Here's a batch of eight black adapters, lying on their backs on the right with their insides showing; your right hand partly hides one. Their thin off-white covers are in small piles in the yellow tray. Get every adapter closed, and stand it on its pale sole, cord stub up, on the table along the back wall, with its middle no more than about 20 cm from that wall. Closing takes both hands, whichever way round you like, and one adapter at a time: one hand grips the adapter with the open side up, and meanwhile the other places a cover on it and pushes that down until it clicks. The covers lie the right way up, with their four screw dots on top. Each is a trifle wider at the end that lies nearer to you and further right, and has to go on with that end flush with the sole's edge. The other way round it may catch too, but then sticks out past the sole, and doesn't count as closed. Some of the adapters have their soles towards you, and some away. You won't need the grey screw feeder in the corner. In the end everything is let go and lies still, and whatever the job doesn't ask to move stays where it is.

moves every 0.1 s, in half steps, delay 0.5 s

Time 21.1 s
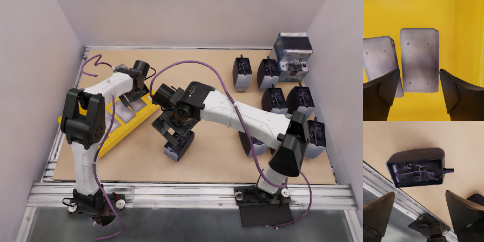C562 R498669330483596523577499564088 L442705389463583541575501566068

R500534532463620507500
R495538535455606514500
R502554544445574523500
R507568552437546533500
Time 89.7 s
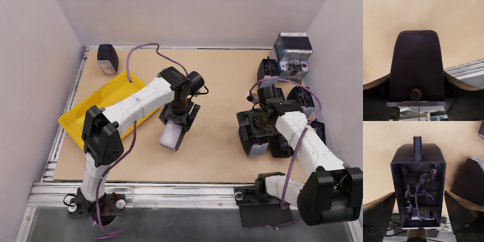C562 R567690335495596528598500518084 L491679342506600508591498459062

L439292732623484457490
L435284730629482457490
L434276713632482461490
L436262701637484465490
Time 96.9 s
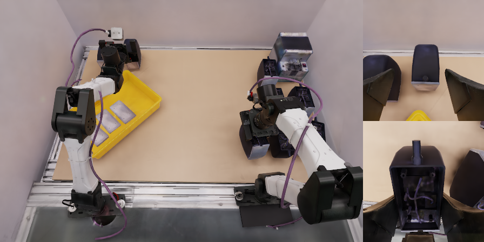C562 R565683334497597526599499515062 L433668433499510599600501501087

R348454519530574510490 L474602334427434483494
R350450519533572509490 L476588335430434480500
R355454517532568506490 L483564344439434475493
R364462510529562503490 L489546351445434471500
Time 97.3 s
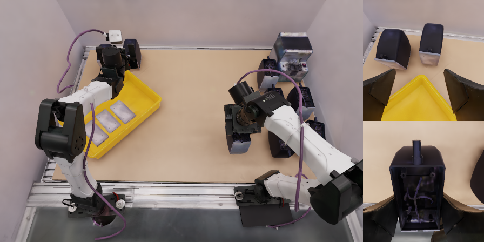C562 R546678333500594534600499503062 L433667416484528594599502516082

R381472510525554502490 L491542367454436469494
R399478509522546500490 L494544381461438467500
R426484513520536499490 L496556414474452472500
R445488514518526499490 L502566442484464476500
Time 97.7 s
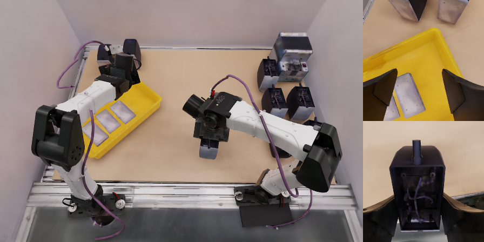C562 R521679329510593535598497480062 L434679395466559573592504540076

R472486517517516496490 L500576468491478485500
R491482518517510496490 L498592473491486494500
R503468519517506496490 L494586476490490498500
R507458520518504499490 L492576477488492502500
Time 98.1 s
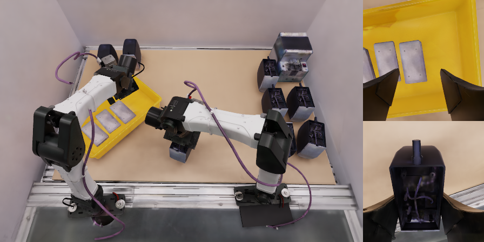C562 R496683327518592534591497458062 L434684378460578548577500564070

R507454520518502499490 L492562482488494502500
R507454520518502499490 L493554480488494504500
R507454520518500499490 L493550480488494504500
R507454520518500499490 L493546480488496504500
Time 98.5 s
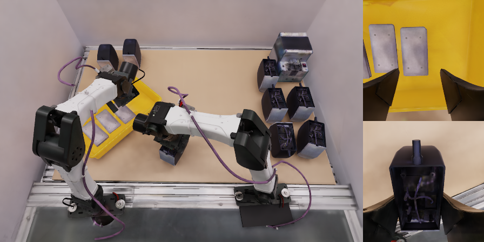C562 R492688326522592532588495453062 L435691374461581544572497569070

R507458520515500500490 L491546479488496504500
R508466518513500499490 L491546479488496504500
R507476514509500499490 L493542480488496504500
R507484509506500500490 L494524487493496501500
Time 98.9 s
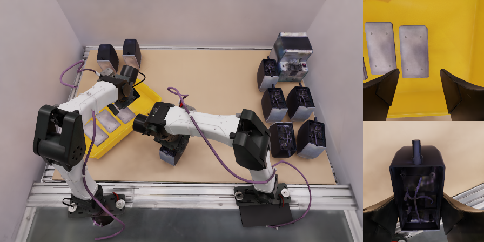C562 R492687326522592532588495452062 L435693375462581544572496569070

R504488506 L498508495
R500490504 L497498497
R499490502 L498496499
R499492502 L498496499
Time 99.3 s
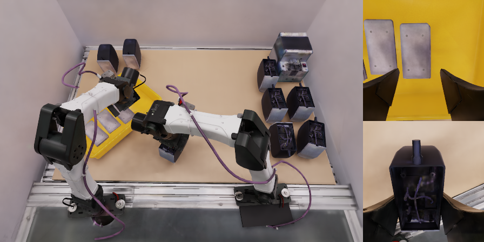C562 R492684328524590537588497452062 L434698373460582541571500570070

R497494501 L498496499
L498496499
R497504501 L498496499
R497506501 L498496499
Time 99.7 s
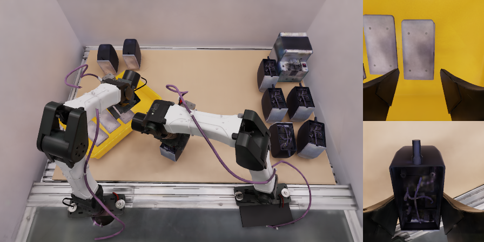C562 R493683328524589538588497452062 L434699372460583539570500571070

R497506501 L498496499
R498506499 L498496499
R498506499 L498496499
R498506499 L498496499
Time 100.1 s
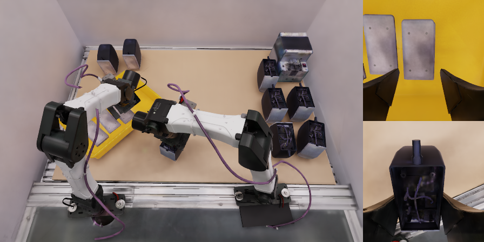C562 R492682328523589539588498452062 L434699372460583539570500571070

R498504499 L498496499
R500506500 L498496499
R501504498 L498496499
R501504498 L499496502
R501504498 L499496502
R503504499 L499496502
R497512501500500500490 L496498509502502501500
R493518501501500503490 L494502515503504499500
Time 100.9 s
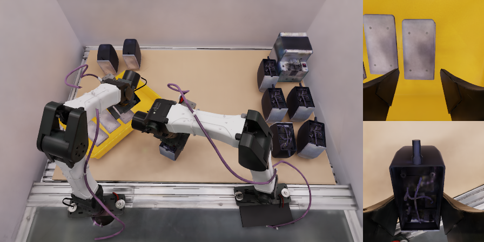C562 R492682329522589539588499452062 L434699372460583539570501571070

R493532501 L485510522
R493542501 L479518530504504500500
R497542501 L481528525
R499540502500500500490 L489536517
R500530500 L497538507496506500500
R501522498498500499490 L502536505494506500500
R500522494496500499490 L504530506494504498500
R502526490493500495490 L504530506496504499500
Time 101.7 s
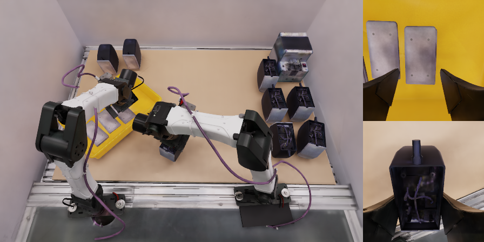C562 R492686329522589539588499452062 L430699374459582540569499572070

R503530488491500494528 L505526504496504499500
R505532487490502494528 L507526505496504499500
R506534485488500493525 L506526502494504498500
R503534482488500493500 L506526502494504498500
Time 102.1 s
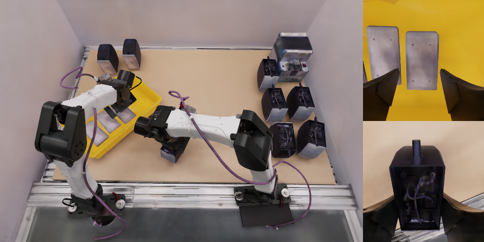C562 R492690329522589539588499452062 L429701374459582541570500571070

R504532484480496496500 L506524502496504499500
R507530488472496500500 L504518501
R514524503458494509500 L502508501
R517514516447492520500
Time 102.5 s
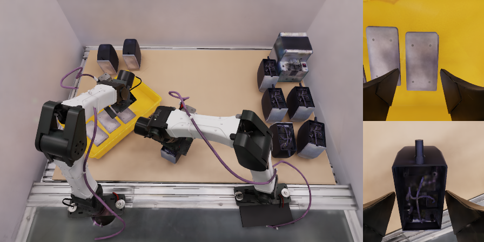C562 R492690329522589539588500452087 L429701375459582541570500572070

R522506526434492530500
R521500528427490535500
R514504523423488542500
R506500524420488548500
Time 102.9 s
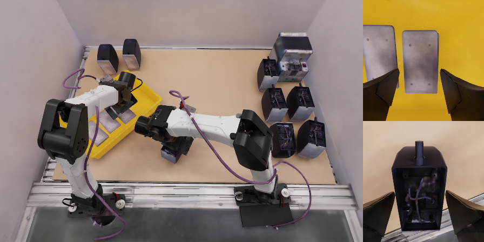C562 R493690329522590537588498453088 L430704375460583540571501570070

R498510516419488547500
R494526509415488545500
R490548494419490541500
R487554484422492538500
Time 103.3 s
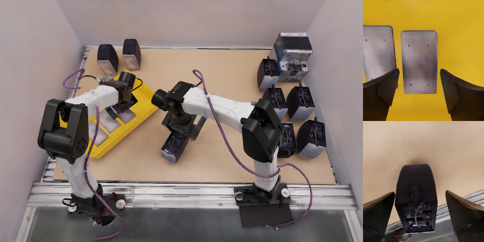C562 R500687339511598516587498451088 L430705375460583540571500570070

R485550479439494529500
R483544482454496523500
R482532480465498516500
R482522480472498515500
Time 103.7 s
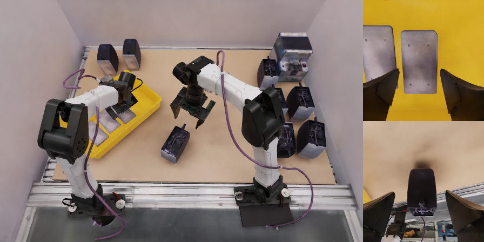C562 R504686350490598486587502450088 L430705375460583540571500570070

R481520482476500512500
R483522482477502510500
R483524482477502510500
R483524482475502509500
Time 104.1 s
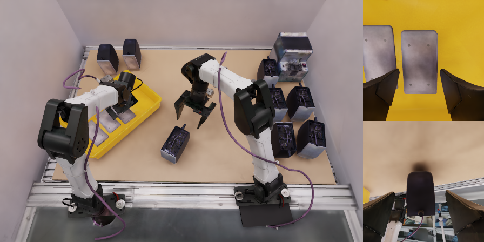C562 R505691350483594469588500452088 L430705375460583540571500570070

R485522483477502508500
R488514487483502506500
R491500490491502507500
R493492495496502505500
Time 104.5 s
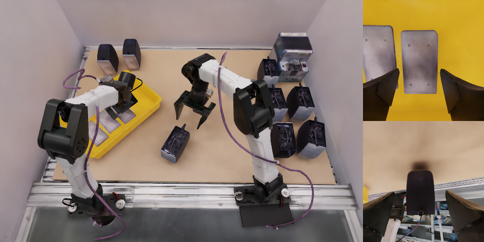C562 R504690350482593468588501453088 L430705375460583540571500570070

R497494497
R500496500
hold
hold
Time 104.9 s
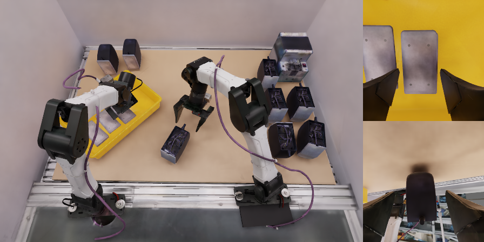C562 R503694349480590460588498453088 L430705375460583540571500570070

R496500499502500501500 L499502502
R493500495499502504500 L501506503
R488504487 L500508500
R482508480495502507500 L501512498
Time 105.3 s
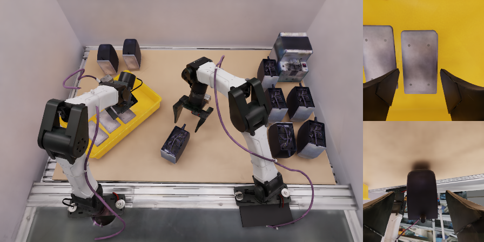C562 R502693348478588459588499452088 L430705375460583540571500570070

R480514470496502505496 L500512500
R477514467 L501508503
R477510467500500504493 L503504508
R473502470503500503495 L503504510
R479494478505502504495 L503504508
R483492482 L503504508
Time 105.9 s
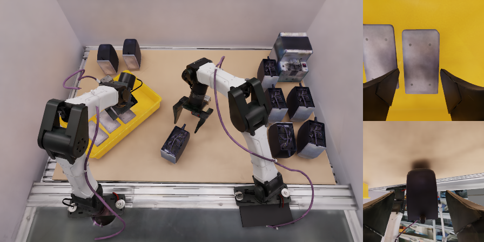C562 R502694346477587456587499451088 L429706374460583539571501570070

R488492487 L501504507
R490492492 L500504504
R490492494 L501504503
R490492494
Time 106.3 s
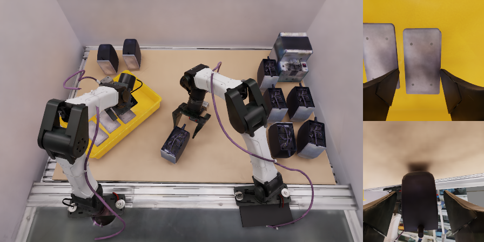C562 R500697342477586453588498453080 L430706374460583539571501570070

R490492492
R492492493
R491492494
R494494500
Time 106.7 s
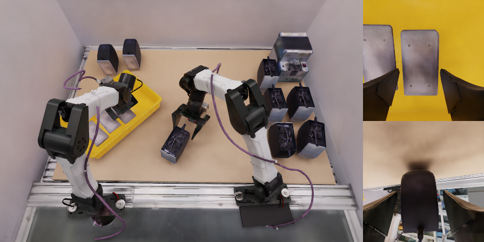C562 R500697341477586454588498452079 L430706375460583540571500570070

hold
hold
hold
hold
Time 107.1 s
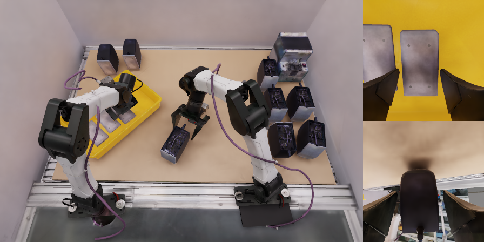C562 R499696340476586455587499452079 L430706375460583540571500570070

hold
R503502499499498497462 L500498500499502502470
R503502499499498497462 L500498500499502502470
R503502499498498499473 L500498500500502500479
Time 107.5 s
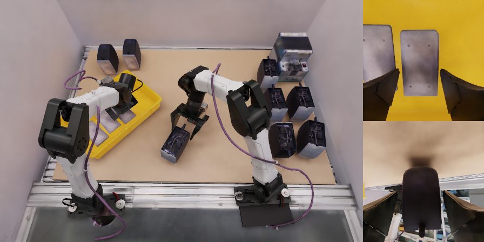C562 R498696340475586456587500451079 L430706375460583540571500570070

R500502500498498499481 L500498500500500500481
R500502500498498499481 L500498500500500500481
R500502500498498499481 L500498500500502500481
L498488499
L498478499504500500490
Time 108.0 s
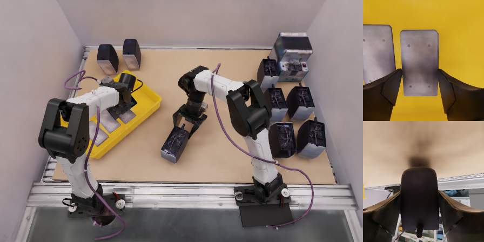C562 R499696340475586456587500451061 L430706375460583540571500570060

L493446495506500502490
L491414490509500504490
L492370482508504512490
L497336481510506517490
L526334467509524515490
L555350444504540510490
L583390402498560506490
L599414378494572500490
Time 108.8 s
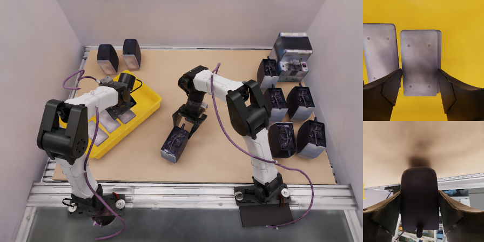C562 R498696340476586455587499451061 L429702372459582539571502570060

L605436363493578497490
L607454353488582497490
L610468357490582498490
L613476360494582498490
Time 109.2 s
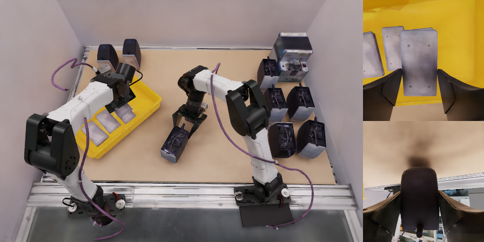C562 R498696340476586455587499451061 L436680368463578550581502558060

L613488358498582499490
L613494358501582498490
L609498363501578496490
L603498367501574496490
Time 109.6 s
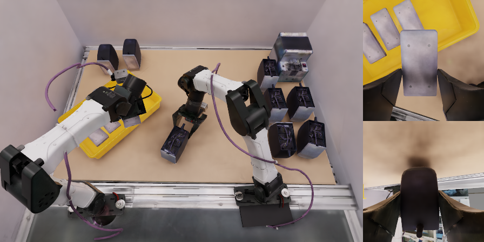C562 R498696340476586455587499452061 L451671351482578560596501527060

L580498398500556496490
L559496424500542494490
L533496461499522493490
L518496481499512493490
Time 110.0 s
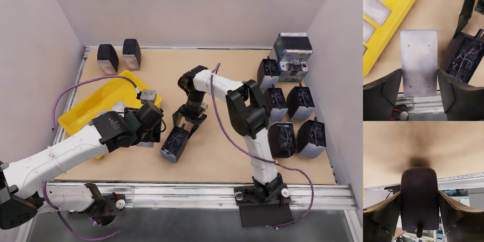C562 R498696340476586455587499452061 L471668326512578561597502477060

L513494490499506493490
L512494492499506493490
L510494491497506492490
L510494491497506492490
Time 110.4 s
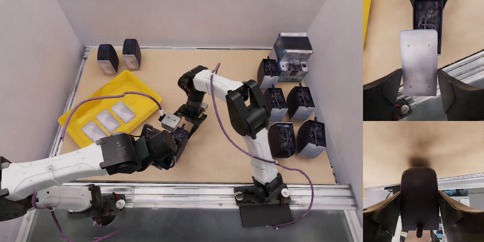C562 R498696340476586455587499452061 L481669313526578557589504454060

L510494491499504493490
L507496494499502493490
L503498497
hold
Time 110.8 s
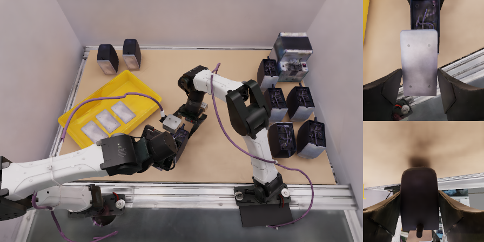C562 R498696340476586455587499452061 L481669313527578556588504453060

hold
hold
hold
hold
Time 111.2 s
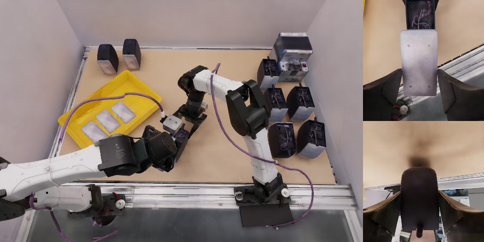C562 R498696340476586455587499452061 L482668312530578555587500451060

L511500511503500499490
L520500521503502497490
L535506547
L544512572504500500490
L548522584
L551518583504498500490
L546508568506500496490
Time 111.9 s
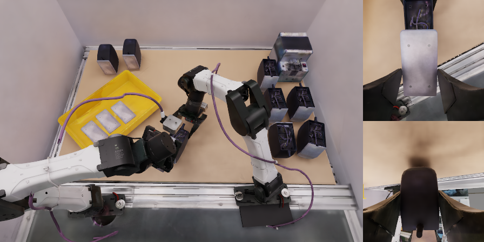C562 R498696340476586455587499452061 L483668312532577555587499451060

L540502555505500493490
L528500537504500495490
L519498527
L514494519
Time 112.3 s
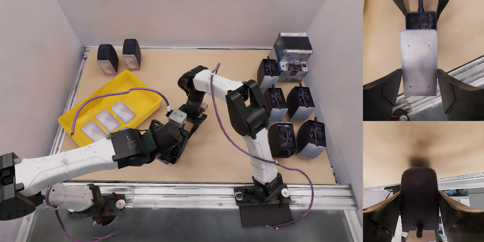C562 R498696340476586455587499452061 L487674322528579555588502453060

L513492516
L510494513
L508496512
L508496512
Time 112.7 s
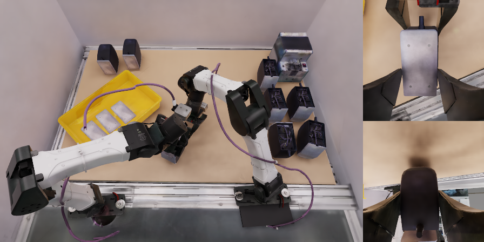C562 R498696340476586455587499452061 L490676327528578556588502453060

L508496512
L507496509
L508492507
L507488505
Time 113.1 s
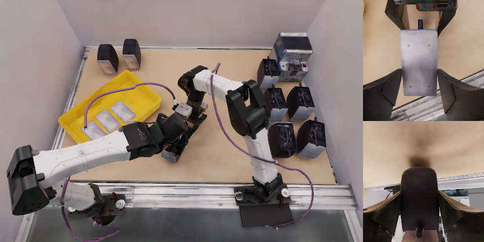C562 R498696340476586455587499452061 L490676328529577557588501453060

L505492504
L502498501
hold
hold
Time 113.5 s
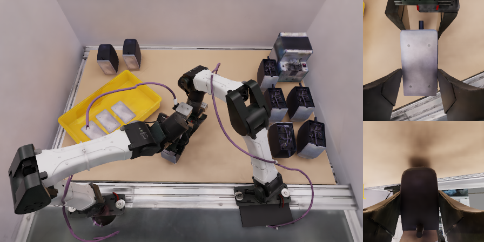C562 R498696340476586455587499452061 L491677328528577557588502453060

hold
hold
L501504498
L501510498
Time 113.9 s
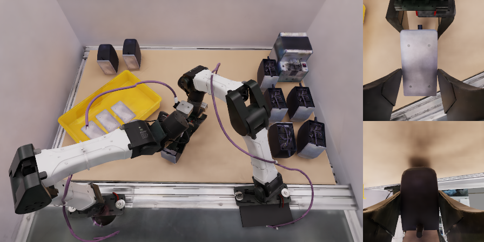C562 R498696340476586455587499452061 L491676329529577557588501453060

L501514496499500502490
L500516496
L496520494497500503490
L494518493
L492518493
L492516493
L492516493
L492516493
L492516493
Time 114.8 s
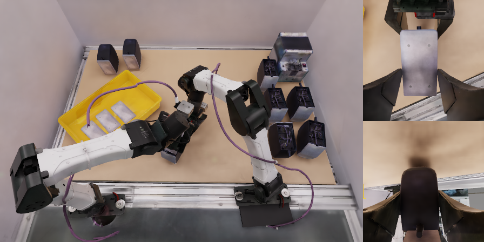C562 R498696340476586455587499452061 L492676329530576557588501453060

L492516493
L494514493
L495510496
L499504497
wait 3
L502502501
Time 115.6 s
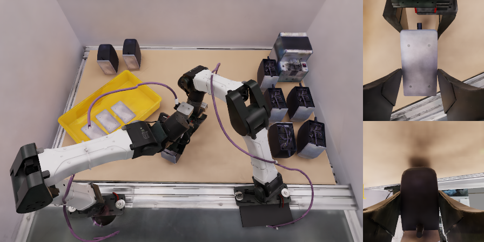C562 R498696340476586455587499452061 L491678329529578556588502453060

L502502501
L503508499503500499490
L503510499
L502512501
L499510504
L494516500501500503490
L489520496498500506490
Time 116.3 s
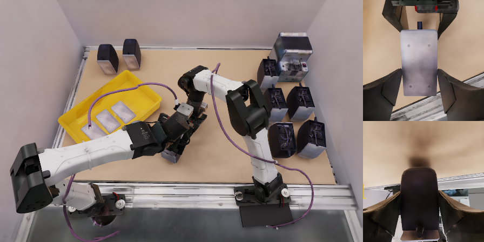C562 R498696340476586455588499452061 L491678329528578556588502453060

L476536484492502514490
L465552475485502520490
L450570463479504530490
L435588452472504538490
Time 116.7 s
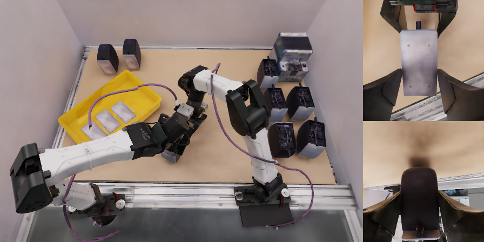C562 R499696340476586455588500452061 L492679329529577556588501452060

L422602443467506545490
L412612434462506552490
L409610431461506553490
L406616428460506555490
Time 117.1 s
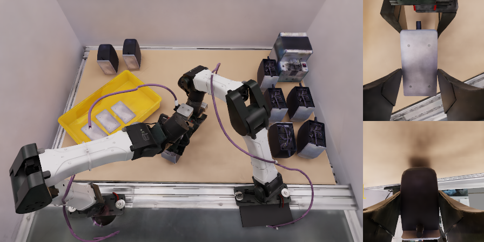C562 R499696340476586455588500452061 L491679329529577556588501453060

L406612428461506553490
L405610430461506553490
L403610431461506553490
L403610431461506553490
